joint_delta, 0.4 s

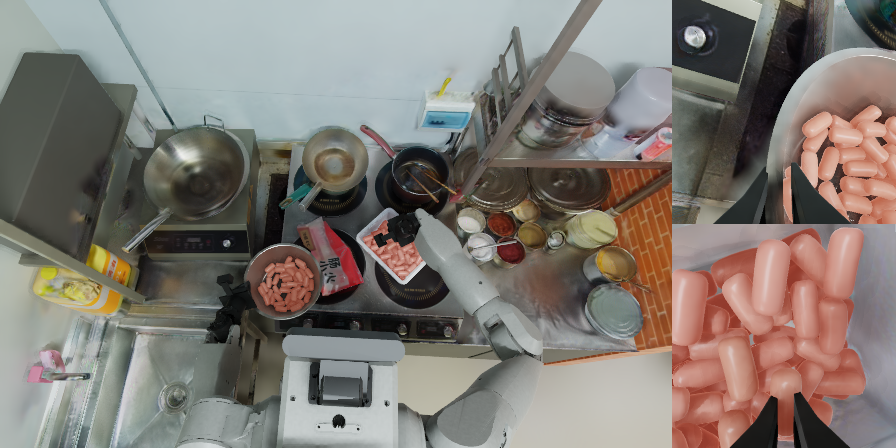R joints -39 -40 56 82 30 -1 69, 622 -177 70, 13 21 -97, 85 48 22, 9. L joints -34 16 8 -122 45 34 -13, 404 312 96, 80 -7 -60, 18 -92 34, 13. Camera 76 18 1408, 40 1 -92, 6 -100 2

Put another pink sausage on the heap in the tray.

R500500501503505498498517 L500501498500499501500495
